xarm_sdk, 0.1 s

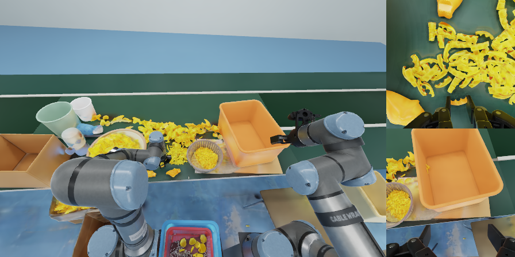R 372 -401 428, 46 -1 -89, -1 -100 1, 88. L 444 198 26, -1 0 -100, 34 -94 -1, 28. Camera -64 11 995, 66 -1 -75, 3 -100 3
right.set_servo_cartesian([372.2, -400.8, 427.7, 179.5, -27.5, -0.1])
right.set_gripper_position(850)
left.set_servo_cartesian([443.6, 198.3, 25.8, -179.7, 0.5, 19.8])
left.set_gripper_position(269)

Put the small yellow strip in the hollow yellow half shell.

left.set_servo_cartesian([439.2, 190.1, 62.0, -180.1, 0.3, 2.1])
left.set_gripper_position(2)
